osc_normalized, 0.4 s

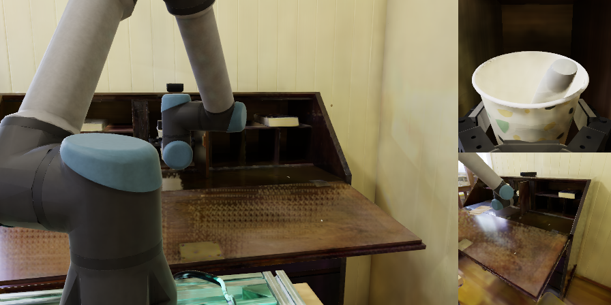R 760 -89 99, 100 4 0, 4 -100 0, 78. Camera -480 -62 280, 97 -17 -18, -18 -98 0

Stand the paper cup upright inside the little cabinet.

[0.030, -0.005, -0.120, 0.000, 0.000, 0.000, -0.83]
